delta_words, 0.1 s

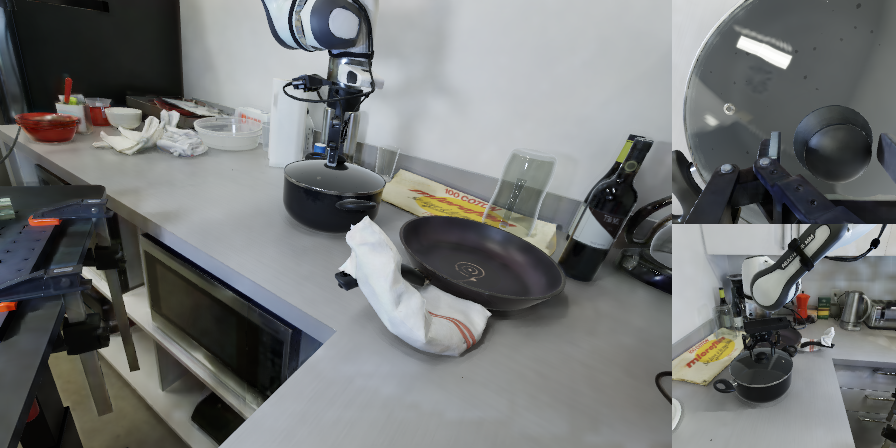R 24 203 771, -2 100 -1, 18 1 98, 72. Camera 352, 6 43 90, 99 -13 0

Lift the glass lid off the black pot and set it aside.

R right 5 down 1 away 2 tipaway 1 tipright 1 open 1
